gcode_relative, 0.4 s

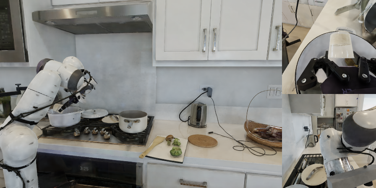R 257 599 151, -67 37 -64, 49 87 -1, 68. Camera 53 -810 489, 55 82 -16, 83 -55 0

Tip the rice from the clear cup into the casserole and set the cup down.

G91 G1 X0.2 Y0.1 Z7.2 A3.9 B6.3 C0.2 S67.4
